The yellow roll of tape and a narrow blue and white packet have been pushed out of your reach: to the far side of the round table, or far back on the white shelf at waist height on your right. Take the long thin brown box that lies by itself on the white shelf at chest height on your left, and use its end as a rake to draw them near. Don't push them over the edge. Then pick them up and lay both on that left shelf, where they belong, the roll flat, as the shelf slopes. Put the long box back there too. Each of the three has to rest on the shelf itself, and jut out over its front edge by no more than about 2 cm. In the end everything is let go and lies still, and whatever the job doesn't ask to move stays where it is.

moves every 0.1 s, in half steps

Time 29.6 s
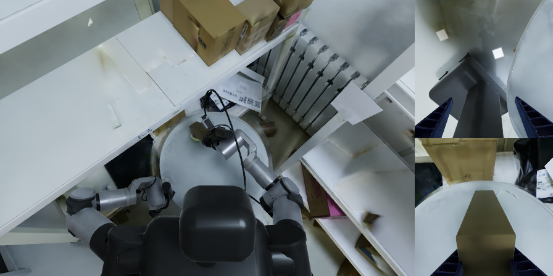C570 R498812366461578548579502561049e565748284 L446841285495600494564507576084e396734272

R489502450501490502490e529510481
R489500450501490502490e530506483
R489500439500488500490
R489502448500490500490
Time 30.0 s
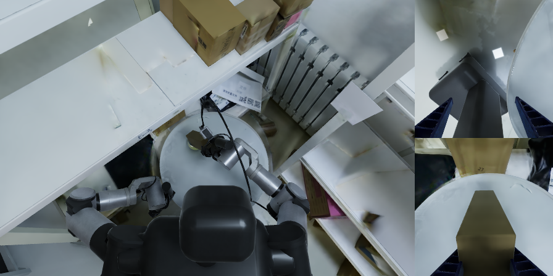C570 R496812355457578545574502567049e571750279 L446841285495600494564507576084e396734272

R491502449500490500490
R489500439500488500490
R489502450498492501490
R489500450500492500490
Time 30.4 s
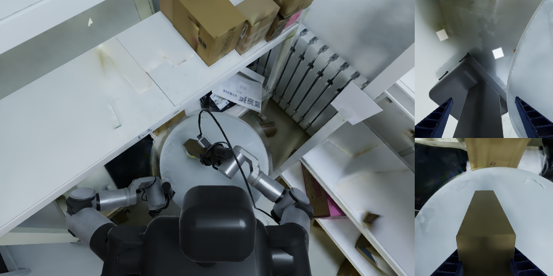C570 R494812346454578542570503571049e574752275 L446841285495600494564507576084e396734272

R489500439502488499490
R489502448498490501490
R491502449498490501490
R489500439500488500490
